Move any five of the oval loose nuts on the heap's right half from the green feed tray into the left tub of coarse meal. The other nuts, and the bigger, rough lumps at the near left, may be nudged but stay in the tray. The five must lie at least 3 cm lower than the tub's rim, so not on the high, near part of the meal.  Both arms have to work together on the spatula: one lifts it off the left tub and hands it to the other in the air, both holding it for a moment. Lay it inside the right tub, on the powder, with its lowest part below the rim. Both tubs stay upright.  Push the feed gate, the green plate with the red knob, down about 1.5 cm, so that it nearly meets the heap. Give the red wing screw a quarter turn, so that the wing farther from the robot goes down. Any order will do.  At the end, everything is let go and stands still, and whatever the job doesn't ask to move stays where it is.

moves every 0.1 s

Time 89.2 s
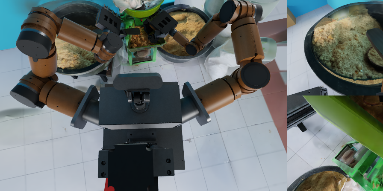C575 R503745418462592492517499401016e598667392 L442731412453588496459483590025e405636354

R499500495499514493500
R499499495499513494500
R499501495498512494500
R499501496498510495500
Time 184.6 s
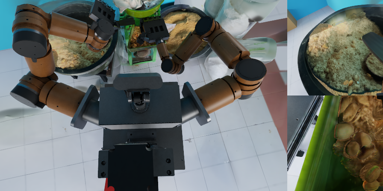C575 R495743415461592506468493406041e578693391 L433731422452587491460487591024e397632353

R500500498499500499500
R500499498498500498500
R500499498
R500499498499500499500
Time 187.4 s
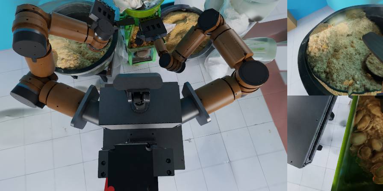C575 R496741408479597490466483407062e576676387 L433731422452587491460487591024e397632353

R500499499499500499500
R500499498498500498500
R500499498498499498500
R500499498498499498500
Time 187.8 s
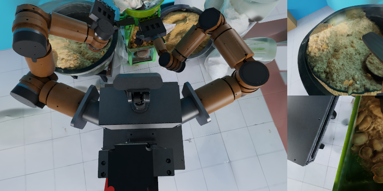C575 R496741407482598488467483407062e576673386 L433731422452587491460487591024e397632353

Re498488495
R500500499499500499500e498487494
R500499499499500498500
hold
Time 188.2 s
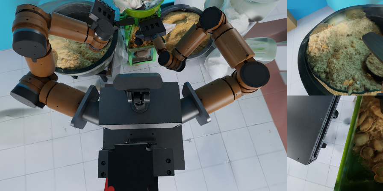C575 R496741407485598486466482408062e575669384 L433731422452587491460487591024e397632353

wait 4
R500501500
R499502500499501500500
hold
R500500500
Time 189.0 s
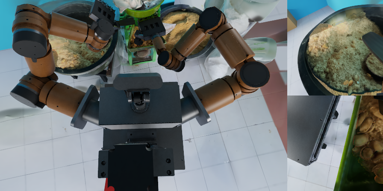C575 R495741407484598486465481408062e575670384 L433731422452587491460487591024e397632353

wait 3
R500500499
R500499498498501500500
R500499498497501500500
R500499499497501500500
R501500499e500487494
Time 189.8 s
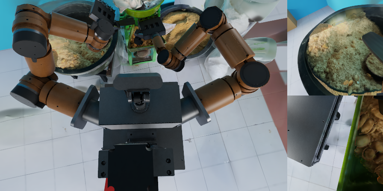C575 R496741406484597482464477410062e575669384 L433731422452587491460487591024e397632353

R500500499498500500500e499485493
hold
hold
hold
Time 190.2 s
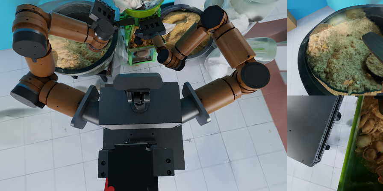C575 R496741406484597481464476410062e575665382 L433731422452587491460487591024e397632353

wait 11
R500500499499502499500
R499500498498504498500
R499499497497503498500
R500499497497502498500e496489492
